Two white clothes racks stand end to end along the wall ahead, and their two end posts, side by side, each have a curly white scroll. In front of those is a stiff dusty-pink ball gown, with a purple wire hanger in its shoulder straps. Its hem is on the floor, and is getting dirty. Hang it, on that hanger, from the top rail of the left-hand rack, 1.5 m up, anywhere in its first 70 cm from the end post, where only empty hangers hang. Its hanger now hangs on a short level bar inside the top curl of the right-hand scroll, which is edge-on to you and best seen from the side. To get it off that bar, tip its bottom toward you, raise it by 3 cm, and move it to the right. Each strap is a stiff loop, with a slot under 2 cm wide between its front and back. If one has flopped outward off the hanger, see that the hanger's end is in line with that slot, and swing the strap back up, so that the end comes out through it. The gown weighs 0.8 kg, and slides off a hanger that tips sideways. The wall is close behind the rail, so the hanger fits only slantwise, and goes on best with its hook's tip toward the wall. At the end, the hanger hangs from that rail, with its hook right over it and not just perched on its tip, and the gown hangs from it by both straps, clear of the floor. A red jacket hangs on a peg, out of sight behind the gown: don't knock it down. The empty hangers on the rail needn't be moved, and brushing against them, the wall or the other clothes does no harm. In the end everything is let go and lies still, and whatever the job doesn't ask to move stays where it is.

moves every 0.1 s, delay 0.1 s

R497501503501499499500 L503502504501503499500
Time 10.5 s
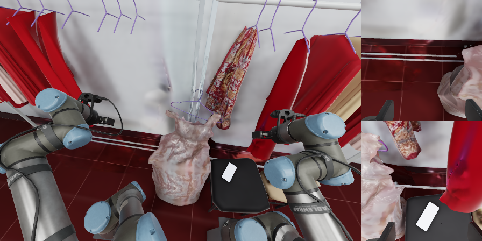C549 R605640346505587549599500490087 L405643367504588546599501489087

R494502506503498497500 L507504507501505498500
R485504514506496493494 L515509518503512496500
R479506520509495491494 L522512525503517494500
R470508529512492487488 L529516533505523492492
R466510534514491485493 L532517535505525491492
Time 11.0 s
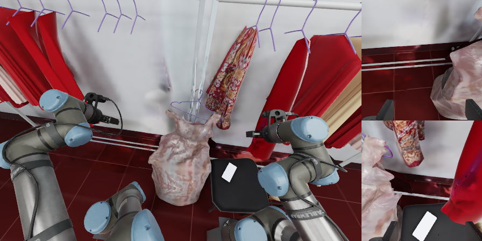C549 R599642352510582556599491495082 L411646374518586548596496472087

R461511537516490483487 L533518538506526491489
R461511538516490483493 L533519538506526491500
R460511538516489483487 L533518538506526491493
R460511538515489482493 L534518537506526491500
R460511537516489483487 L534517537506526491493
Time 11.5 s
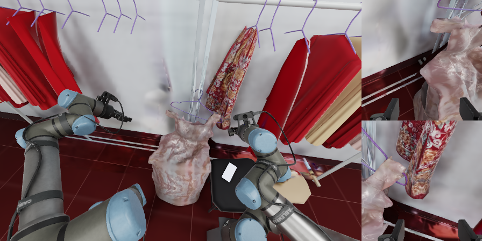C549 R582647370520562576593464505066 L427655390549577541575486435074

R461511537516490483492 L533518537506526491500
R461511537516490483486 L533517537506526491493
R460512537515490482492 L533518537505526491495
R460512537515490482487 L533518536505526491492
R460512537515490482493 L532518536506526491500
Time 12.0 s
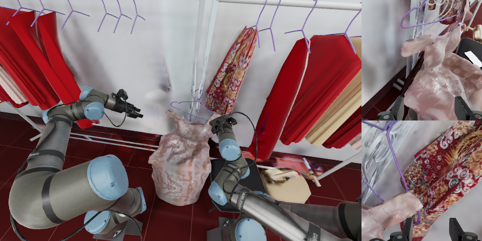C549 R564652388520536591578438507048 L444663407573565521540484410065

R464511533514491484489 L533518536506526490493
R468509530513491486494 L533518537506526490500
R475506524510493489492 L533519537506527491493
R479506520508494491500 L532519536506527491500
R486504512505497494500 L531519535505525491493
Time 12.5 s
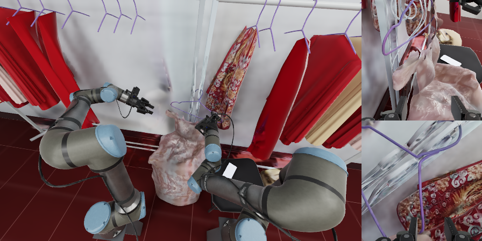C549 R550656402512513598560420503036 L459671423585552492497490401056

R491502508504498496500 L529518534505524491500
R497500504 L525516528504520493494
R498500502 L521513523504517494500
L513509515502511496500
L508506510502507497500
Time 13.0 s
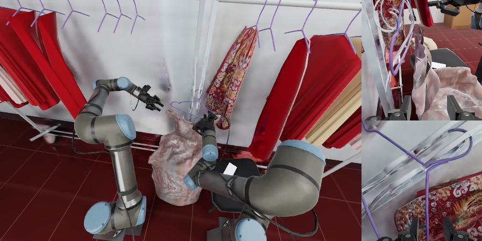C549 R547657405510509599556417501034 L472678435584543467464498407048

L503503504501503499500
L502502502
hold
hold
hold
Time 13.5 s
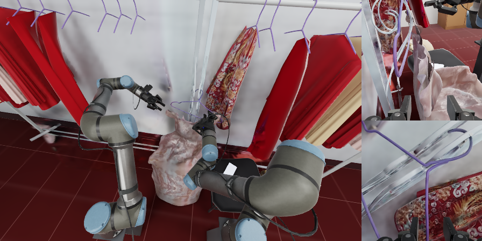C549 R547657405511508599556417501034 L473679437583542463460500409048

hold
R500501505 L502503499499500497500
R500501511 L505504498498500494500
R500503520 L511509496495499487500
R500503525 L515514495493498482500
R500504527500500501500 L518516494492497480500
R500504526 L519515494493498481500
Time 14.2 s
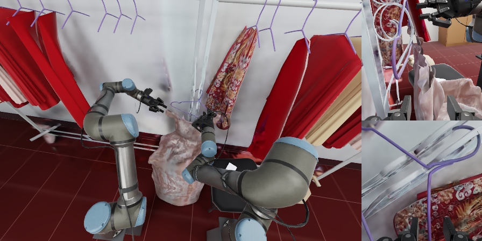C549 R547658412510508599556417501034 L478682435589525462461500408048

R501504523 L519510494495499488500
R501503520 L519507494498499493500
R502502515500500500495 L518503493
R501501512500500500494 L518501493
R501501507500500500495 L514499495500500500495
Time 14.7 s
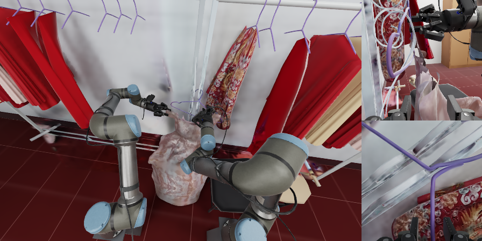C549 R547659421510508599557418501032 L486687432592509463463500407048

R501500503 L510499497500500500495
R501501500500500500471 L505498498500500500460
R501500500500500500471 L502498499500500500460
R501500500500500500472 L500498499500500500460
R501501500499500500487 L500498500500500500464
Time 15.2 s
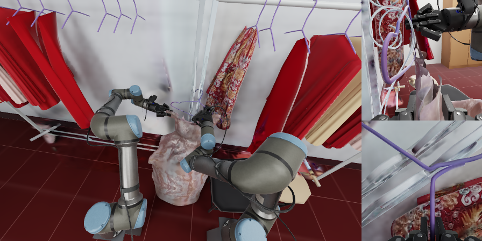C549 R548659422510508599558418501009 L489687431592509463463500407036

R501500500499500500494 L500499500500500500464
R501500500500500500494 L500499500500500500464
R501500500500500500494
hold
hold
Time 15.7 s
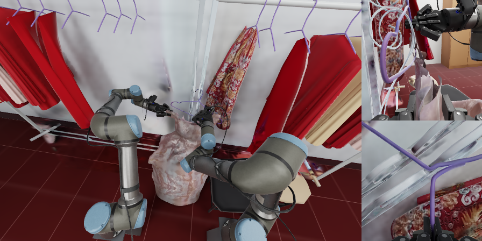C549 R548659423510508599558418501006 L489687431592509463463500407036

hold
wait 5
R499500500499499501494
R498501499499497501494
R498501499498496502494
R498501499498495503494
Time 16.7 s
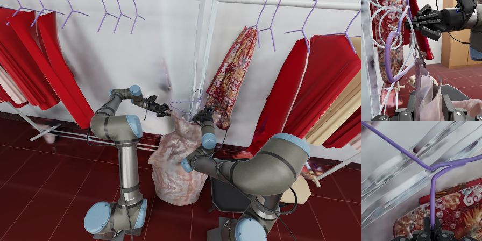C549 R547659422508510599558419503006 L489687431592509463463500407036

R498501499497496503494
R499500499497495502494
R499500498496495501494
R500500498496495501494
R500500498497496501494
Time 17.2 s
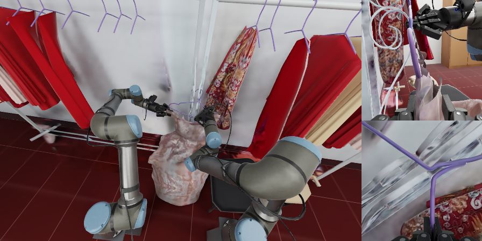C549 R547659422500515599561421512006 L489687431592509463463500407036

R500500499497496501494
R500500499498497501494
hold
hold
hold
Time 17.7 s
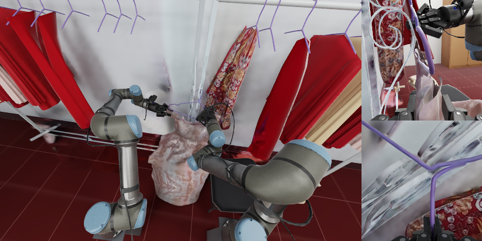C549 R547659421495518598561423517006 L489687431592509463463500407035

hold
R500500500500500499494
R501499500 L500499500500501501490
R502499500500500497494 L500499500501502502490
R503498501500499496494 L501498499501503504490
R504498501500499495494 L501498499501503506490
R505497501500499495494 L501497498502503507490
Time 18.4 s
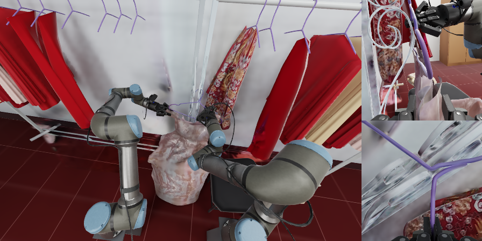C549 R547659421495518598558420517006 L489686431591512461461500408035

R505497500500499496494 L501496498503503510490
R504497500500499496494 L502495498503502512490
R503498500 L502494498503502514490
R502498500499500497494 L503493498503501515490
R502498500 L503493498504501515490
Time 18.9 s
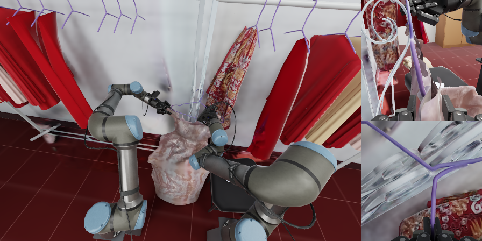C549 R549658421495519598553417519006 L490684431586530459458498409035

R501498500 L504493497504500516490
L504494498504500514490
L504494498504500514490
L503496499503500511490
L502497498502500510490
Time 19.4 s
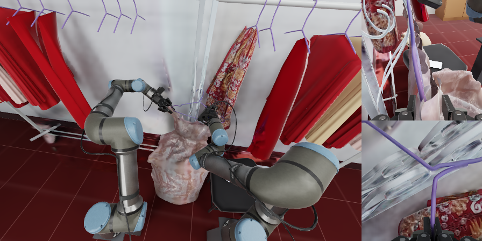C549 R550658421495520598552417519006 L492681430577552462458495409035

L502499499501500505490
L501499499
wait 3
R501500500500500499494 L500499500
L501498500500500501490
R501501500500500498494 L502497501501500503490
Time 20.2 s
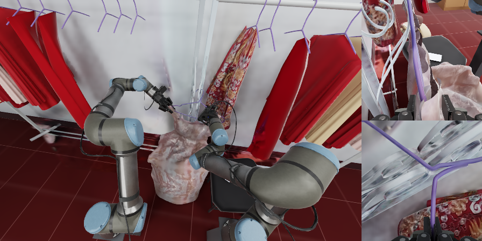C549 R550658421496520598551416519006 L492680430573557463459494409035

L503496501502500506490
R501501499499500498494 L505495501503500509490
L506495500503500512490
L508496499504500515490
L508496498505500517490
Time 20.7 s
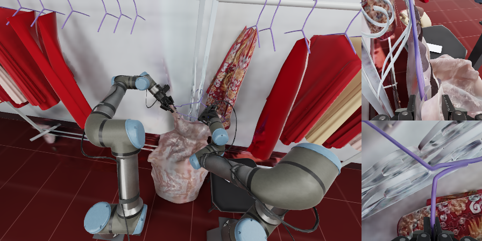C549 R550658421496520598550416520006 L494678430565567465460492409035

L510496498506500519490
L510496498506500520490
L511497498506500520490
L510498498506500519490
L509499498505500516490
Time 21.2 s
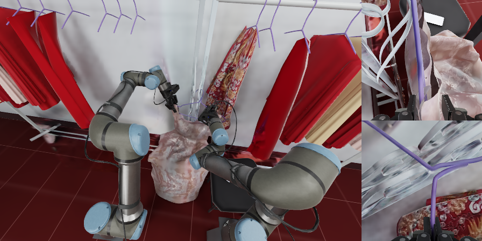C549 R550658421496520598550415520006 L498677428542587473462490408035

L508499498504500514490
L506499499503500511490
L505500500503500508490
L503502500501500504490
L502502500
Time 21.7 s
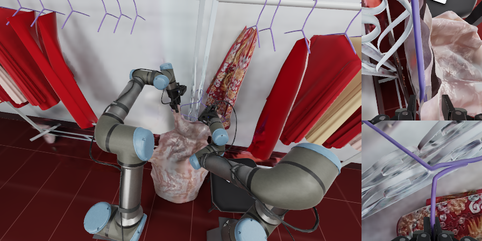C549 R550658421496520598550415519006 L501676427525594479464489407035

hold
hold
hold
hold
hold
hold
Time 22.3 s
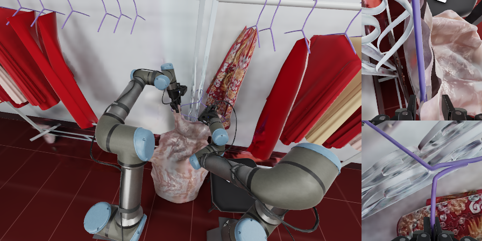C549 R550658421496520598550415520006 L501677427525595479464488407035

hold
hold
R500501500500499500529 L500500500500500500521
R500501500500499500529 L500500500500500500521
R500501500500500500529 L500500500500500500521
R500500500500501500518 L500500500500500500517
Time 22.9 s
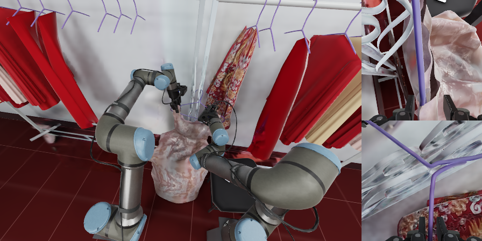C549 R550658421495520598549415520023 L501677427524595479464488407046

R500500500500500500505
hold
hold
hold
hold
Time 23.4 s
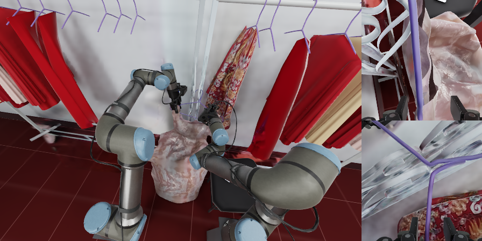C549 R550658421495520598549415520035 L501677427524595479464488407056

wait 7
R500499495 L498495501
R501498490 L497491502
R502495476 L494479505
R503493466 L492472507
R511490457497503503500 L490465507501499499500
R519489455494507507500 L491466505
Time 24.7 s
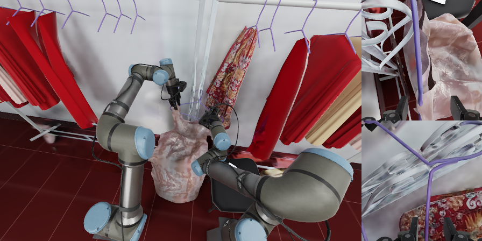C549 R551656412496521598550416520035 L500669429525595479464489407056

R533488453488512513500 L496472491505493493495
R540488453485515517500 L501477480509488489495
R546487453482517520500 L505483466512482484491
R544488454483518520500 L508483464513481483495
R545487454483518520500 L509486463514480482491
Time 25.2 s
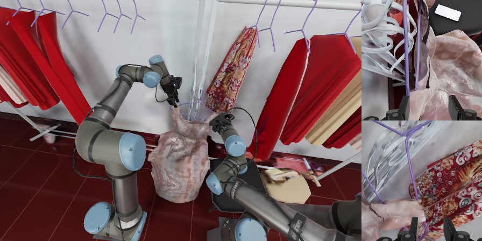C549 R566651390508541591572435523035 L499658422541591494479503402050

R545487454483518520500 L509486466514481482495
R545486453482517520500 L511488472514481482493
R544487453482517520500 L513491476514481481500
R544487454483517520500 L516493484514480481500
R544487454483518520500 L517494488513480481500
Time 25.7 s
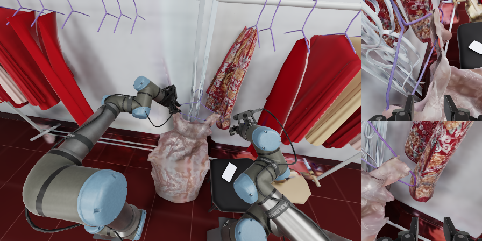C549 R585646368513568572594468513035 L504653409563572528514525404040

R540488458484516518500 L519496495513481482500
R536489461485515516500 L520497498513481482500
R529492470489511512500 L521498501513481482500
R524493475491510510500 L521500501513480481500
R516496484494506507500 L521500501513480482500
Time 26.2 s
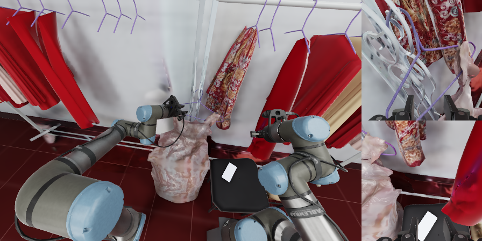C549 R601641350508585553600495494035 L513651407567543561552533421040

R510496489496504505500 L521500500513480482500
R504498496 L520500500513481482500
R502498498 L520500500513481481500
L520500501513481481500
L520499501514480482500
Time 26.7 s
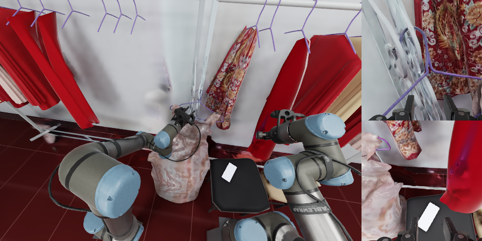C549 R604640346505587549599500490035 L522651407551509586582526448040

L520500500514480482500
L520500499513481482500
L517500499511484484500
L514500500510486486500
L510500500507490491500
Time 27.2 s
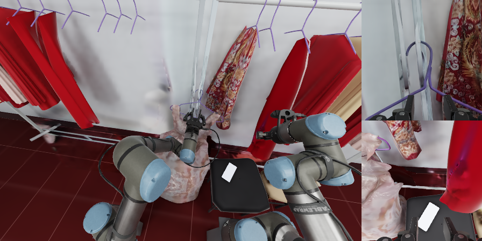C549 R605640346505587549599500490035 L531651406522481596597507479040

L507501500505493494500
L502500500502497498500
hold
hold
hold
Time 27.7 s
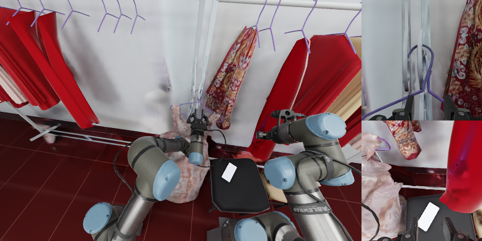C549 R605640346505587549599500490035 L533651407513474596599501487040

hold
L500499504
L500497507
L501494517
L501494525
L501493531
L501493530
L502494526
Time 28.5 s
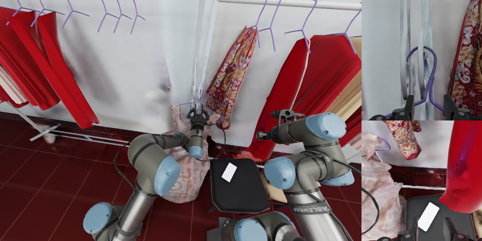C549 R605640346505587549599500490035 L534648416513474596599501487040

L502496522
L502498515
L501499511
L501500505500500499460
L500501502500500499460
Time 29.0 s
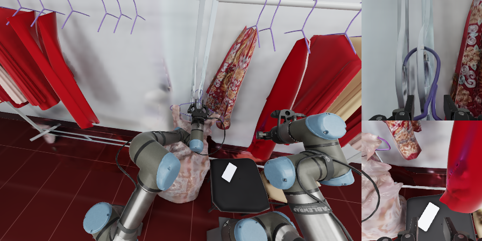C549 R605640346505587549599500490035 L535646424513474596599501487040

L500501500500500500460
L500501500500500500475
L500501500500500500484
L500501500499500500484
L500501500499500500484
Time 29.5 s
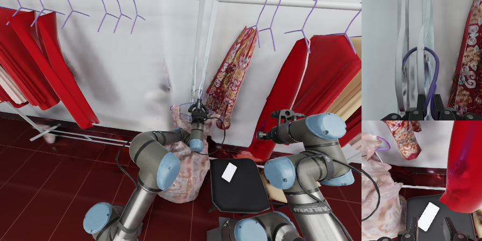C549 R605640346505587549599500490035 L535646424513474596599500487016

hold
hold
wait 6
L501499499498500501490
L503497499495500502490
L506495498491501503490
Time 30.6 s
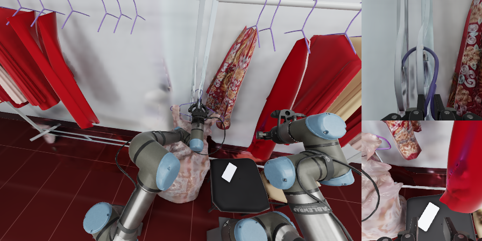C549 R605640346505587549599500490035 L535646424513476596599501487015

L508493496490501503490
L507490496490501503490
L505489497491501503490
L503487499492501502490
L503486500493501502490
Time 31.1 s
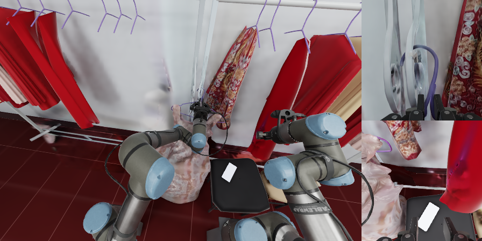C549 R605640346505587549599500490035 L538643423515492598599505485015

L503485501494500502490
L502484501494500502490
L505487499496500502490
L507490498497500501490
L512494496
